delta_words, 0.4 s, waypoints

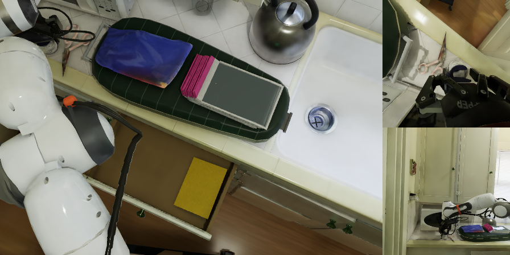R -445 957 552, 0 100 0, -99 0 -16, 76. Camera 997, 0 96 28, 100 0 0

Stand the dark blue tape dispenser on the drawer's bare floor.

R down 1 tipaway 0 close 4
